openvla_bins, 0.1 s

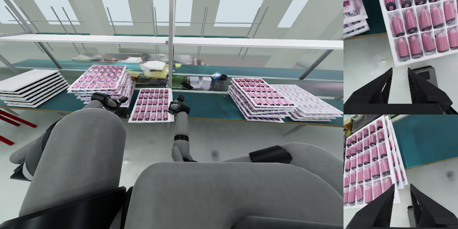R 25 -25 728, -8 3 100, 94 34 7, 35. L -324 11 695, 14 34 93, 98 12 -19, 36. Base. Camera 672, 0 -70 -72

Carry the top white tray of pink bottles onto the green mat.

128 128 128 128 128 128 100 128 128 128 128 128 128 102 131 126 129
